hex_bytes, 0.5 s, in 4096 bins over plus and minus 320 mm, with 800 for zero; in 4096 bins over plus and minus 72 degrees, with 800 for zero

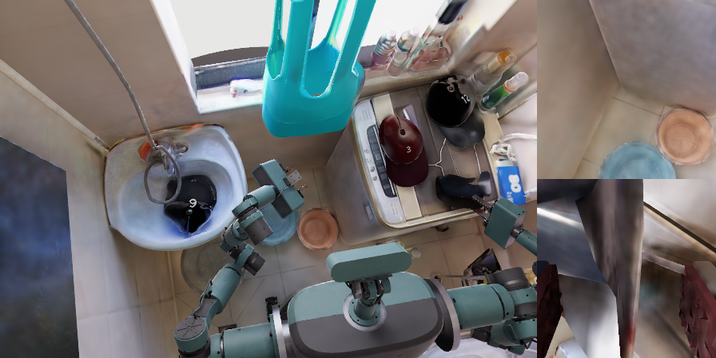R 673 1219 223, -46 55 70, 16 82 -54, 34. L 80 1079 271, 51 74 44, 56 10 -82, 60. Camera 2127, 0 97 24, 100 0 0

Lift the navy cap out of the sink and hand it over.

80981F7708008008009458008008008008008004DD
